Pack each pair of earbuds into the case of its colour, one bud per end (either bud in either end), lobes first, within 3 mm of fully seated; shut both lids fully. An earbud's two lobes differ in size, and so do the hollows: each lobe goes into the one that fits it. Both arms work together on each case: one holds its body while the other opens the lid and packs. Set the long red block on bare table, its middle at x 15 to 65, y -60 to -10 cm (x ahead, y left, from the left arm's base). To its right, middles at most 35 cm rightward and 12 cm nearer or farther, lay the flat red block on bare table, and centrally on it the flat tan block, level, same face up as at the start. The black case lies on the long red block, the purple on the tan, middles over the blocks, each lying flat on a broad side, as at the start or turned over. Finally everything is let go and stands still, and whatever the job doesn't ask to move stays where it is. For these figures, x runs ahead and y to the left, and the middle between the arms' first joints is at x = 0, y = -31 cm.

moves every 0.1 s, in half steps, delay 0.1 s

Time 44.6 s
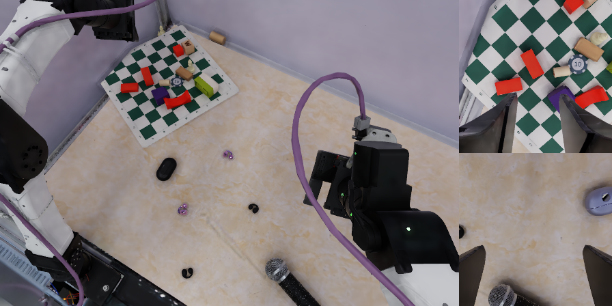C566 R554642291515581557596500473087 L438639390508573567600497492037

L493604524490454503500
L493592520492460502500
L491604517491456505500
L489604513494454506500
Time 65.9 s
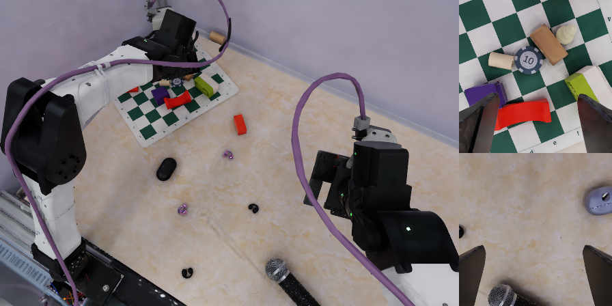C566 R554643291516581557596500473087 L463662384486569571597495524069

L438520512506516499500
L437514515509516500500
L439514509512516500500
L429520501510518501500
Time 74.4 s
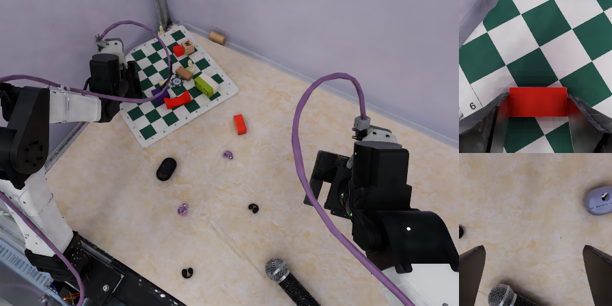C566 R555643291516581557596500473087 L425682387491556583599500511050

R560472451501506502500 L500420504
R556462444504502503500 L499404503
R541468450 L498414501
R546470442504498503500 L503412498
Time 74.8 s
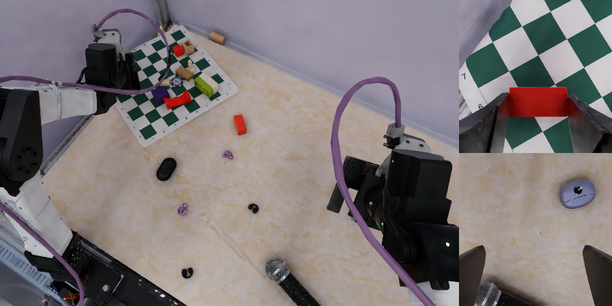C566 R566640285520580556594501466087 L425674388491556582599500511050

R545472441503498501500 L508416493
R534480447 L509432491
R518482462 L536434494503502498490
R500488479501494502500 L561440498507504496490
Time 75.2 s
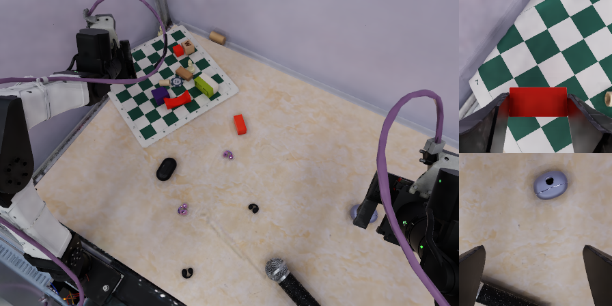C566 R574636278522579557593501463087 L425665388491556582599500511050

R489498488499492503500 L583442502507504496490
R490500490499494503500 L572450501507502496490
R492498490501494502500 L571450499508500493490
R492498490 L568456499510496492490
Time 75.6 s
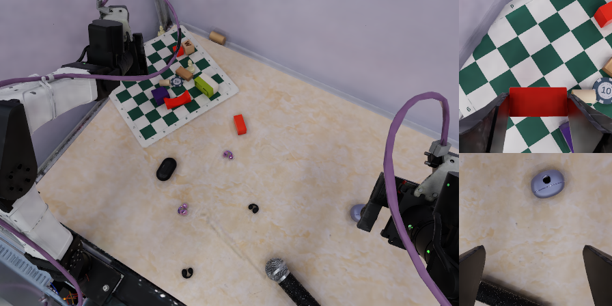C566 R574636277521580557593501464087 L436659389496555584600500505050

R493496492 L576456497510496492490
R496492497 L565458498510496492490
R500494500 L573460496510498492490
L570464493507496492490
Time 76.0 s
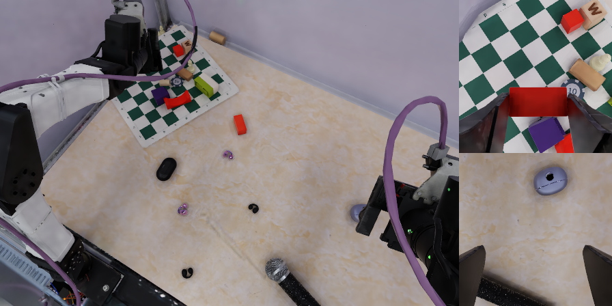C566 R573635276520579558594501466087 L447654388499552585600498502050

L578464493507496492490
L563470494507496492490
L569478489505498493490
L569488484502496492490
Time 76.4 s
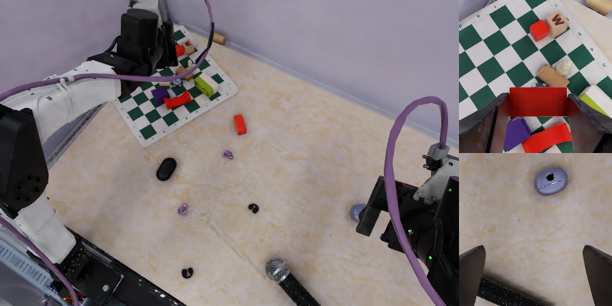C566 R573635276519579558594502466087 L458648388503549587600495500050

L579484481502496492490
L566488486503496494490
L570496482502498495490
L568506478500496496490
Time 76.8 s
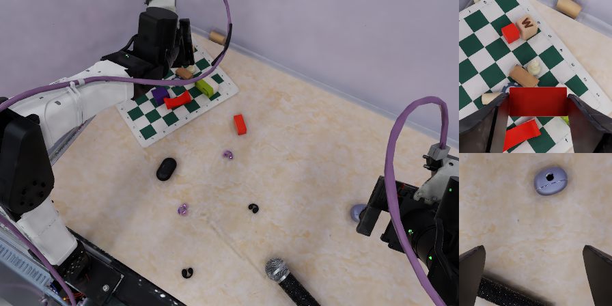C566 R573635276519579558594502466087 L470644385507546588600492497050

L579506474499496494490
L563506478500496496490
L569510471498498497490
L565516468496496497490
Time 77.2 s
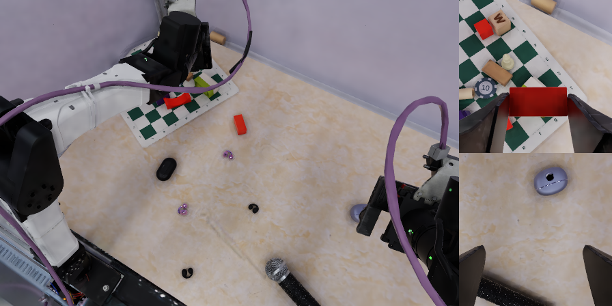C566 R573635276519579558594502466087 L481643382510546588599490494050

L575518463496496497490
L559520470496496497490
L563526460
L558532461496496500490
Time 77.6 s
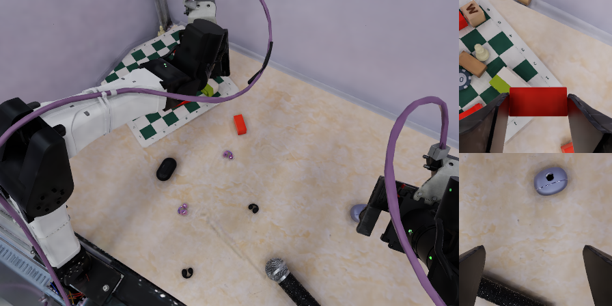C566 R573635276519579558594502466087 L492643377513547588599489491050

L567534456496496500490
L553530464
L554536456497498502490
L550540454495496503490
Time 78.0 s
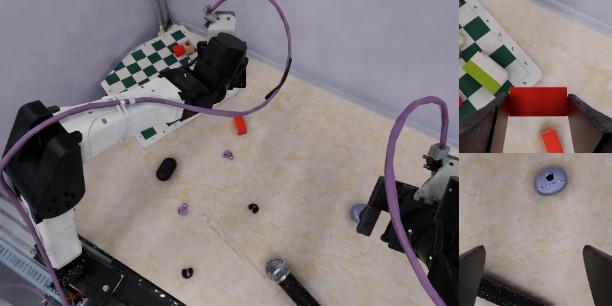C566 R573635276519579558594502466087 L501646371515548586599489489050

L556544448496496505490
L546542459495496503490
L546544451496496505490
L543544451496496505490
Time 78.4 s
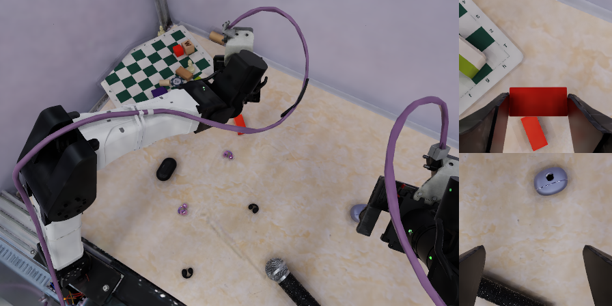C566 R573635276519579558594502466087 L510651363517551585599491486050

L550544442498496505490
L538540453498496505490
L540542445498496505490
L538542445499496507490
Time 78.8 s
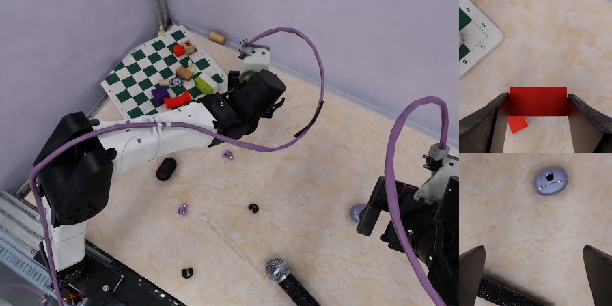C566 R573635276519579558594502466087 L517656356518553583598493483050

L544544439499496507490
L532540450499494507490
L534542442499496507490
L529542441500496509490
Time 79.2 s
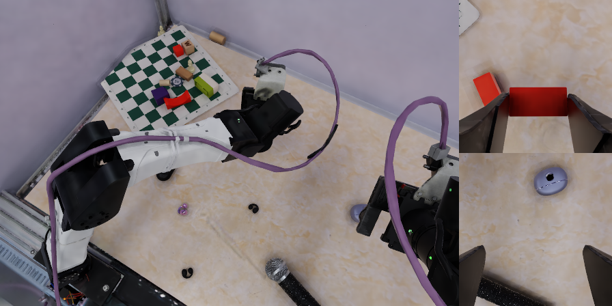C566 R573635276519579558594502466087 L524660347519554582598495481050

L534544433502496508490
L526538444502496508490
L520550450502496508490
L512556464503494505490
